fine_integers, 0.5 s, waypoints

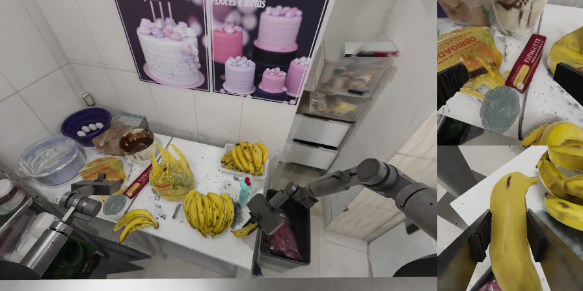R 419 -139 82, -31 57 -76, 88 48 0, 32. L 617 527 204, 70 0 -71, -2 -100 -3, 96. Base. Camera 61 -1 1087, 66 0 -75, -1 -100 0
41855,-13862,8214,-12744,-21491,-4693,3206,61675,52741,20410,-28908,522,-11866,9588,0,0,0

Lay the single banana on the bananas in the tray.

48384,-10206,16473,-18391,-17922,-7132,2908,61678,52743,20399,-28911,534,-11864,9587,-5,2,0
